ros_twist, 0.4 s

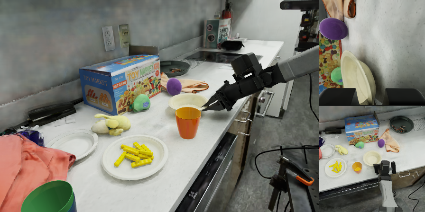R 485 -183 35, 77 -23 -59, -59 10 -80, 8. Camera 369 464 373, 37 -81 -45, -92 -39 -4

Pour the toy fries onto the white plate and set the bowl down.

twist: {linear: {x: 0.002, y: -0.002, z: 0.003}, angular: {x: 0.00, y: -0.01, z: 0.00}}
gripper: {position: 0.006}
